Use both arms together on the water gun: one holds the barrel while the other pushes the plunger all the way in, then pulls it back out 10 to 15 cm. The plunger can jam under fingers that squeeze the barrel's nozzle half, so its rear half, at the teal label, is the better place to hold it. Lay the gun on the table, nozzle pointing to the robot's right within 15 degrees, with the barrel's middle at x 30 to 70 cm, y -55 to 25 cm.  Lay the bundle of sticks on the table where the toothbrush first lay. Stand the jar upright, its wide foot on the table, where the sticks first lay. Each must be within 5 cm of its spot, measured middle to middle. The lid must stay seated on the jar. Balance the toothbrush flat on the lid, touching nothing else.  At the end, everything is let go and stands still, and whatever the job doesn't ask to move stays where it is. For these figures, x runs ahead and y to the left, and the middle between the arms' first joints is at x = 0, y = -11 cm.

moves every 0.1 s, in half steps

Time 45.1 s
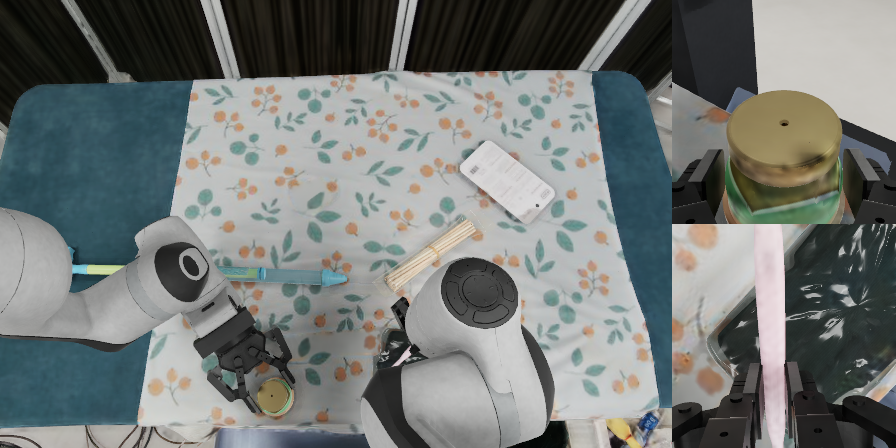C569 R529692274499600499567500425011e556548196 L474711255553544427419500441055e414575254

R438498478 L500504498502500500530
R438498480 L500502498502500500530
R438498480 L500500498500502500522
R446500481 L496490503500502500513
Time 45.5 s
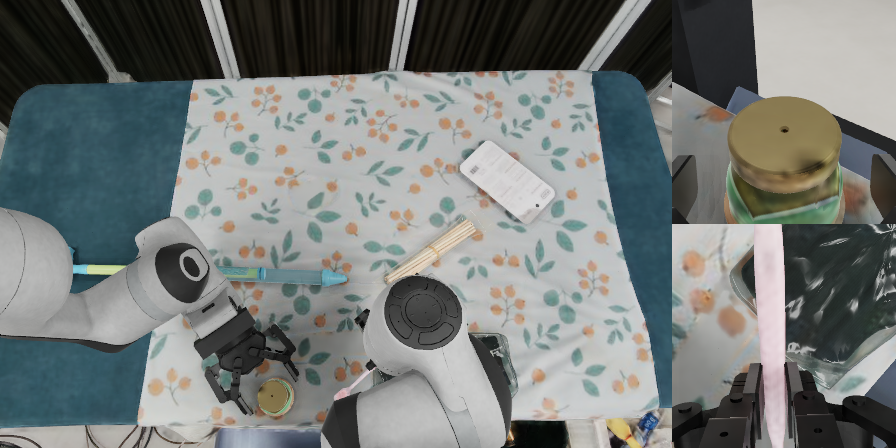C569 R516692269499600499567500426011e555549195 L474711254552544427419500442083e414575254

R456500484 L488480513
R471500490 L478464528
R479500493 L476460529
R486500496 L478464528
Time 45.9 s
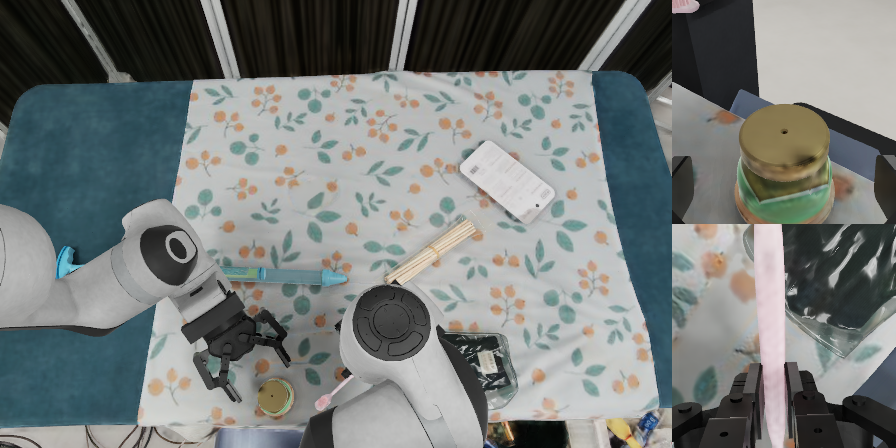C569 R510692268499600499567500425011e553549196 L470705260552545427419501442085e414572251

R492500497 L490482513
R494500497 L493486509
R496500498 L491484509
R496500498 L486480514
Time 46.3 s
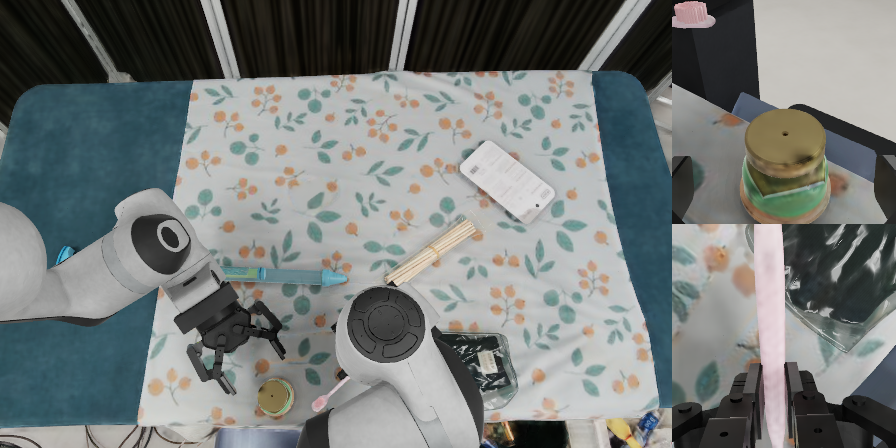C569 R509691267499600499567500425011e553549196 L468701262552545427419501442085e415570249

L489482511
R498500498 L493488507
R496500498 L493490505
R496500499 L493488509
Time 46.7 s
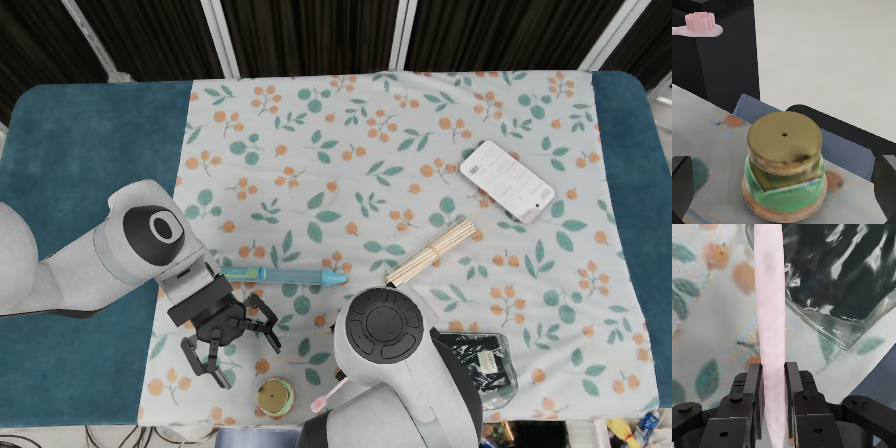C569 R508691267499600499566500425011e553549196 L467699264552545427419501442085e415569248

R498500500 L491488507
R498502500 L493492505
L496496501
hold
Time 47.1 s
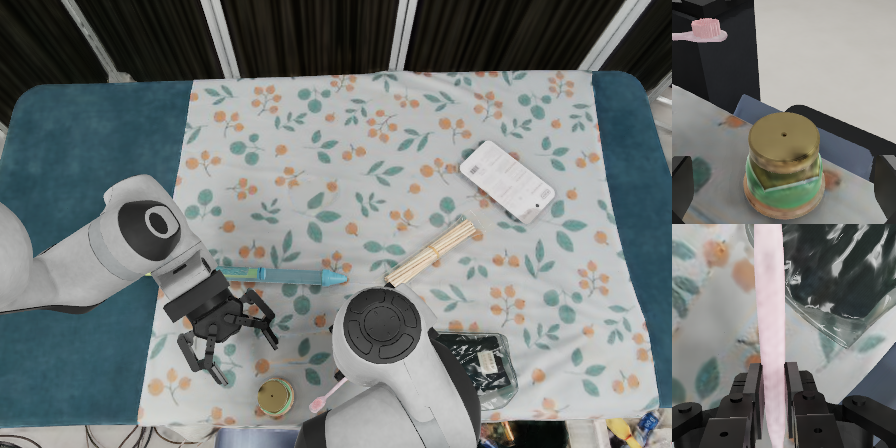C569 R508692267499600499566500425011e553549196 L466698265552545427419500442085e415568247

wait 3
R487500494 L486490500505500505500
R471500490 L474482501511500507500
R450500484 L458470499519500512500
R442500483 L452468496520498515500
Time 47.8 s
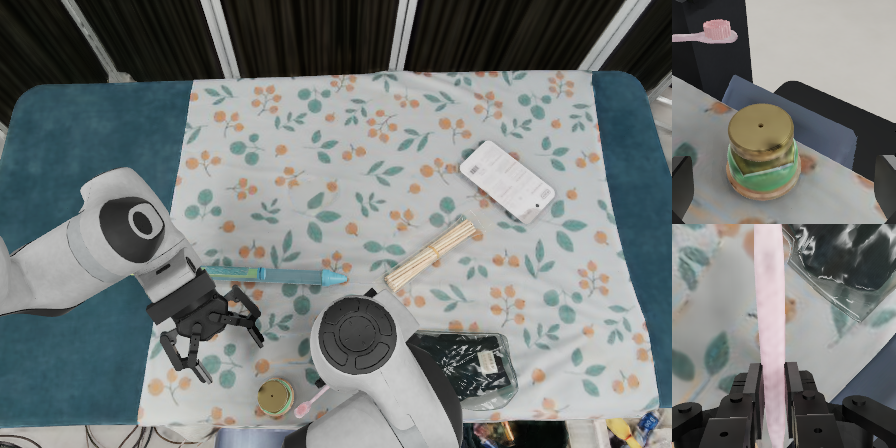C569 R501692264499600500566500425011e552549197 L459693266549555432419500442085e419562239

R438500480 L450466496520498515500
R440500480 L450466496521500513500
R442500481 L452468498522500515500
R442500483 L450468498522500515500
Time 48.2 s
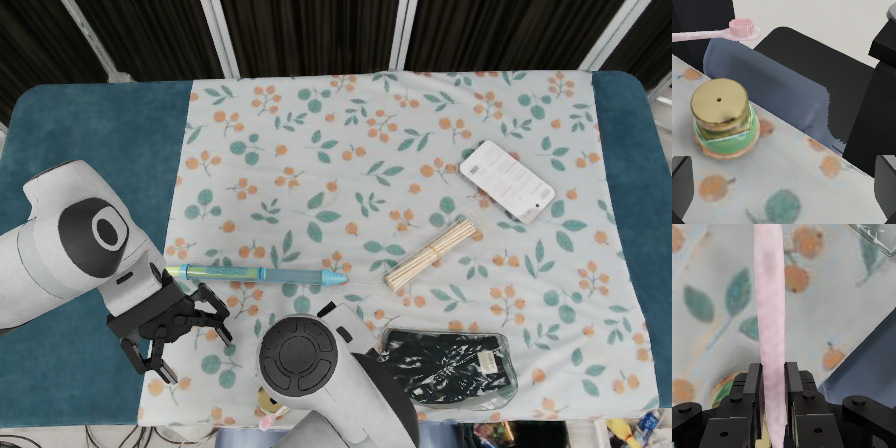C569 R488692260499600500566501425011e549549201 L448686266541570441419499442085e430553223

R442500483 L450466498522500515500
R440500480 L450466500521500513500
R448510483 L474482499513500508500
R459518487 L494496497
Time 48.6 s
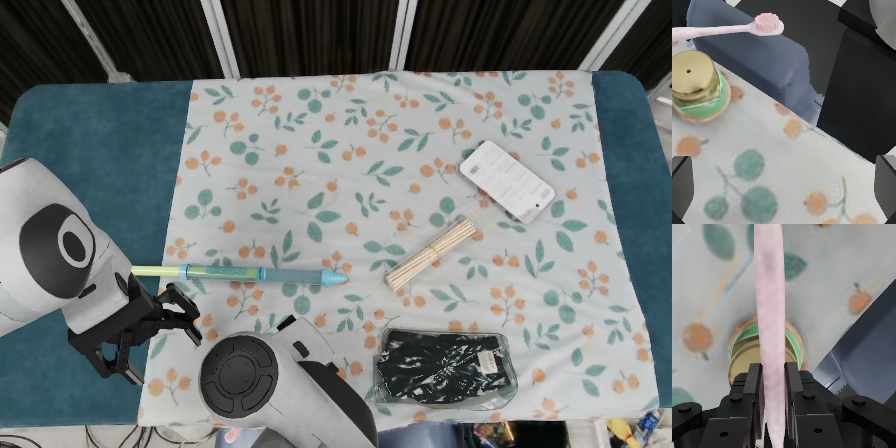C569 R476693256499600499566500425011e545550206 L440680265535579450419499442085e439549210

R474518495 L506506499
R486518498 L501504504
R490518499
R492522497
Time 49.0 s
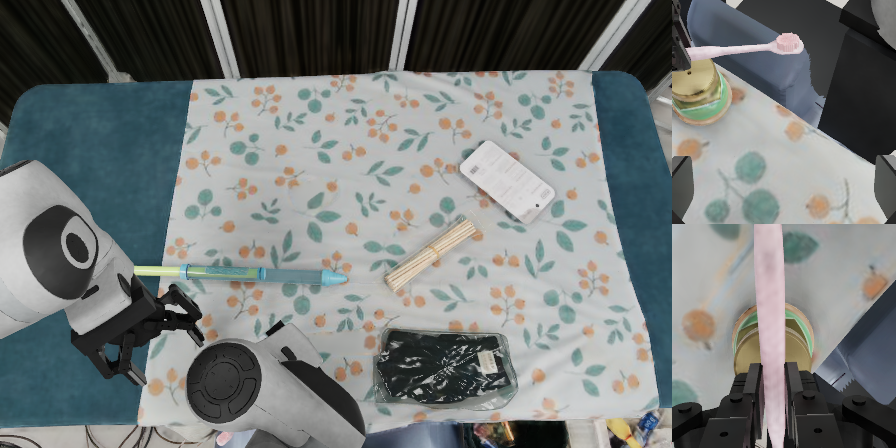C569 R473697255499600499566500425011e543552212 L441681265535579450419500442085e439549211

R494516499
R499510504
R500510502
R500516500
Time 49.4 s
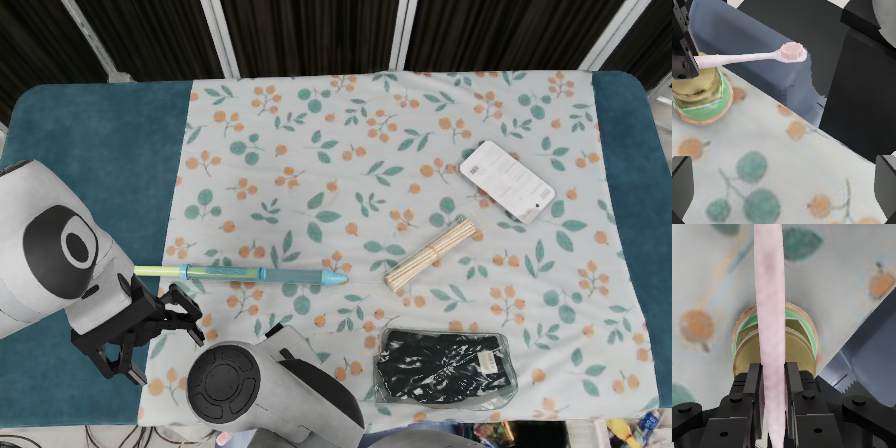C569 R472699255499600499566500425011e542553216 L441681266536579450419500442085e439549211

R500514502
R501508504
R499506504
R500504500
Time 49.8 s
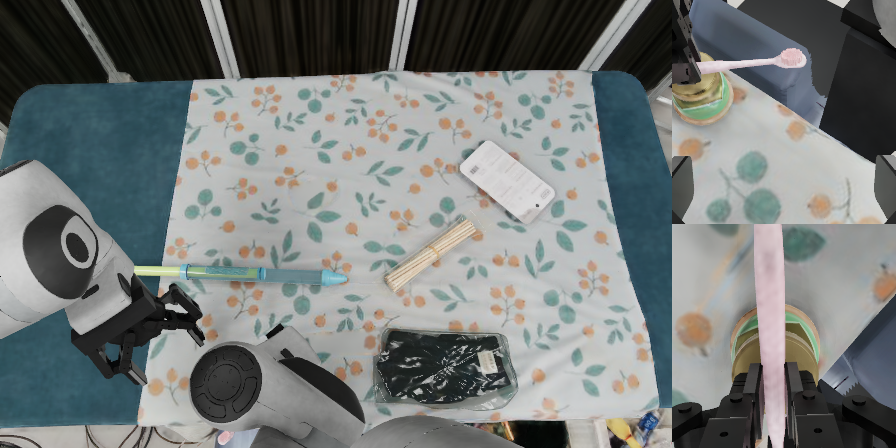C569 R472701255499600499566500425011e541554218 L441681266536579450419500442085e439549211

hold
hold
hold
R502500502502500498531
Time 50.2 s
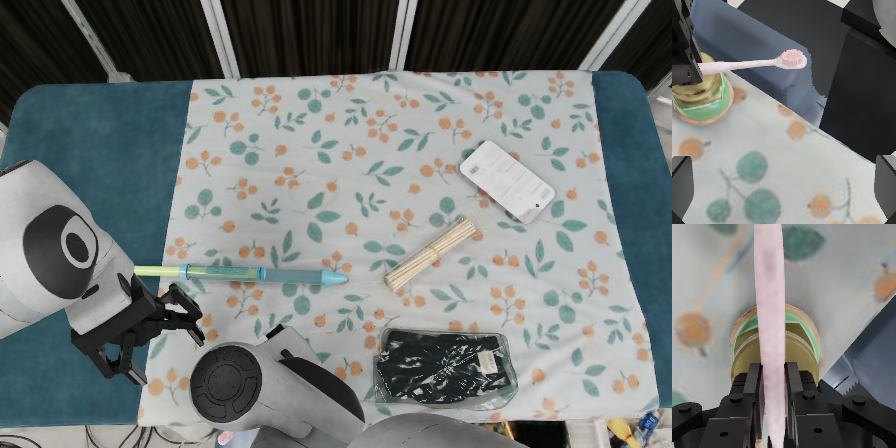C569 R472702255499600499566500425012e541554218 L441681266536579450419500442085e439549211

R500502502502500498531
R500502500500500500530
R500500500500500500520
R500486500500500500513
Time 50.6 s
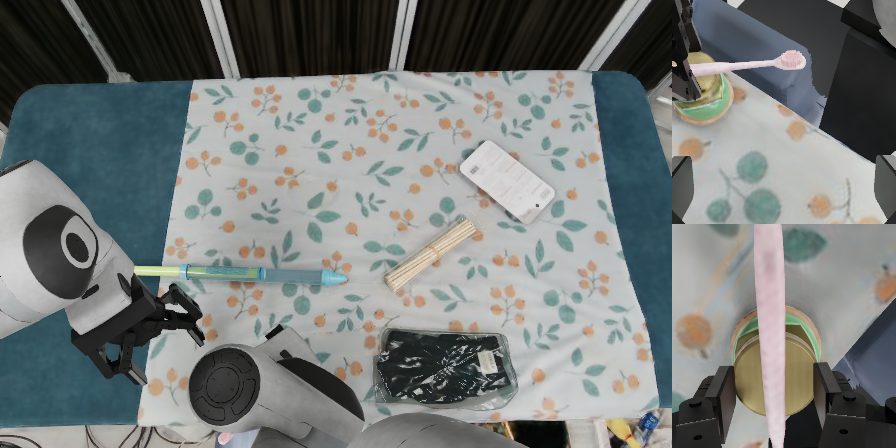C569 R472701255499600500566501425041e541553217 L441681266536579450419500442085e439549211

R500472500
R506442499500500500507
R512424498498500500506
R523418497498500500509
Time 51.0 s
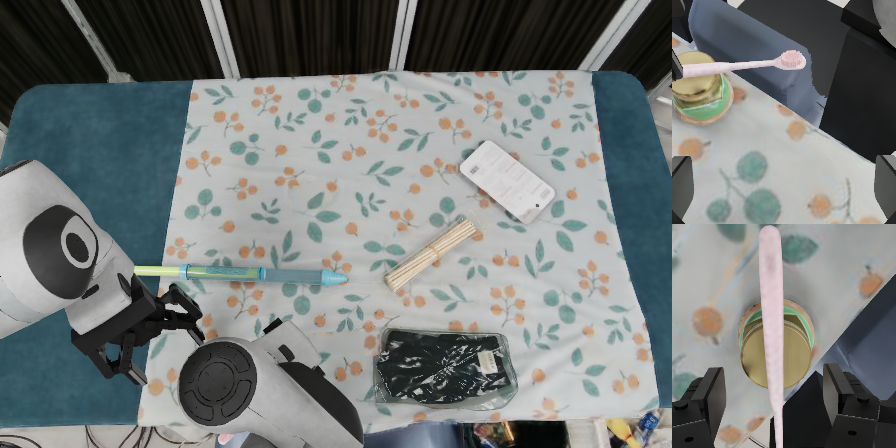C569 R473689256499600500566501425050e546550204 L441681266536579450419500442085e439549211

R527424495498500500506
R533430496500500500508
R536430499500500500505
R523458497
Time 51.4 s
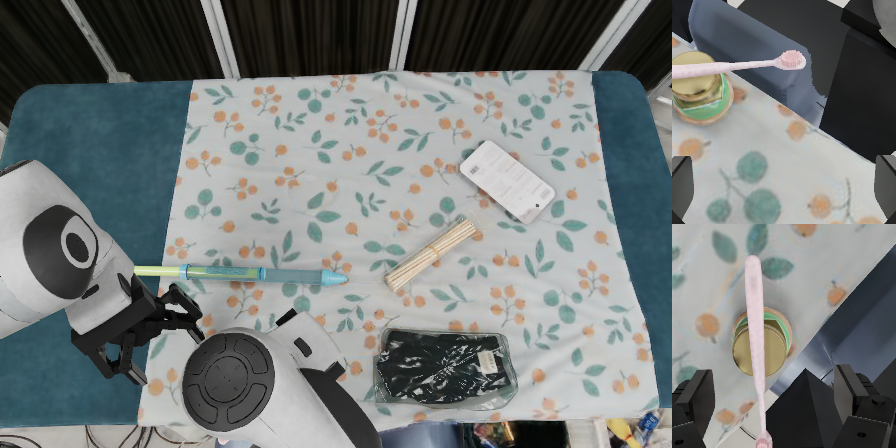C569 R479674256499600501566501425060e553549188 L441681266536579450419500442085e439549211

R508490497
R498512498
R500506500
hold
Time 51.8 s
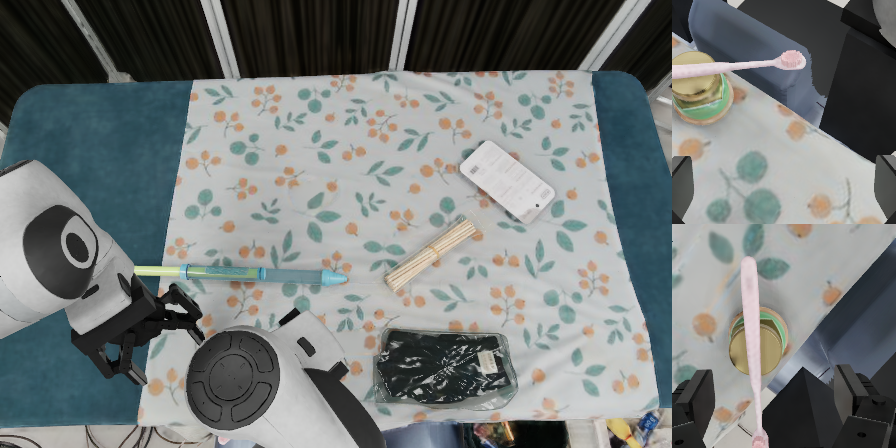C569 R480674255499600500566501425060e554549186 L441681266536579450419500442085e439549211

hold
hold
hold
hold
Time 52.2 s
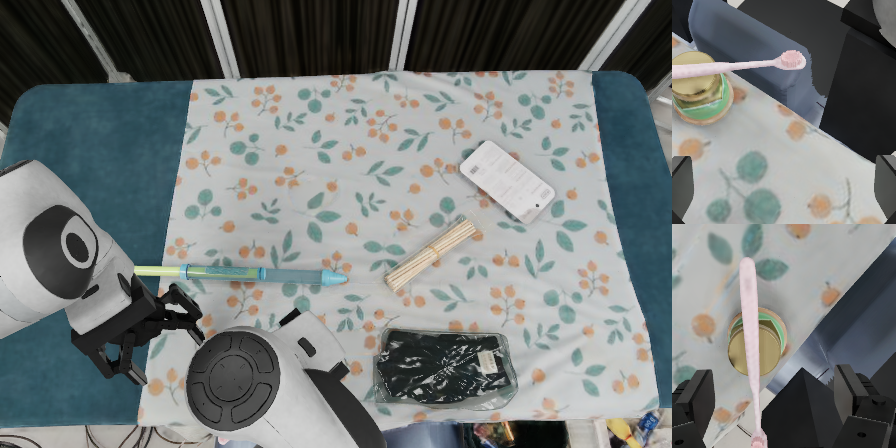C569 R480674255499600500566500425060e554549186 L441681266536579450419500442085e439549211

hold
hold
hold
hold
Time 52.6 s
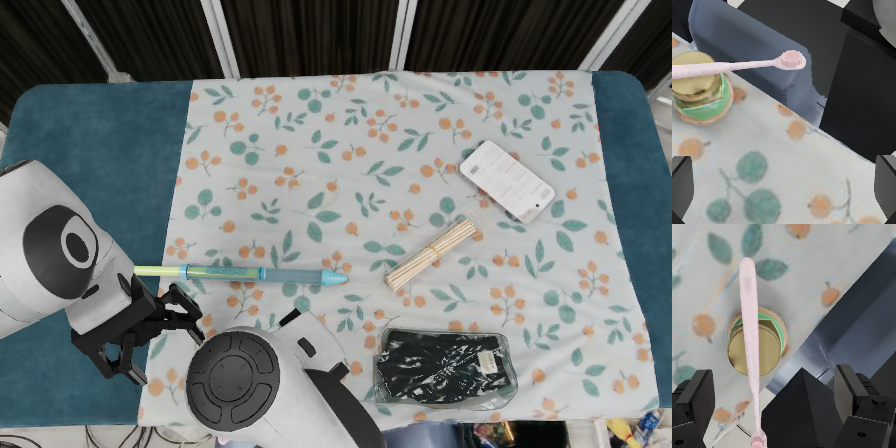C569 R480674255499600500566500425060e554549186 L441681266536579450419500442085e439549211

hold
hold
hold
hold
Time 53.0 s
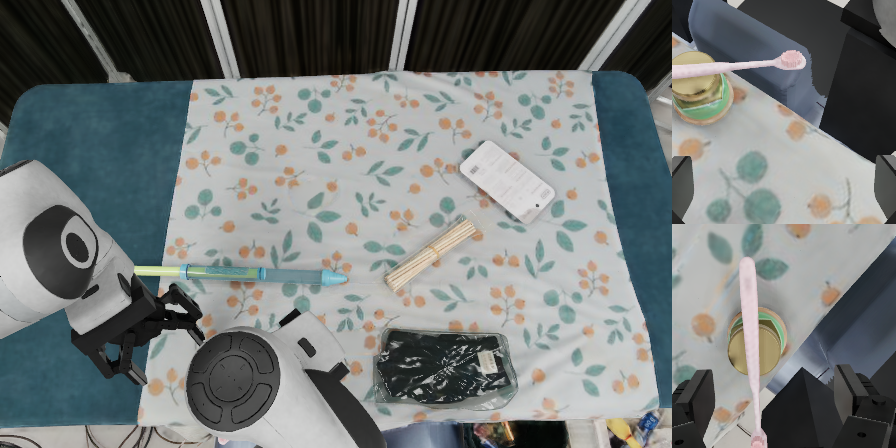C569 R480674255499600500566500425060e554549186 L441681266536579450419500442085e439549211

done
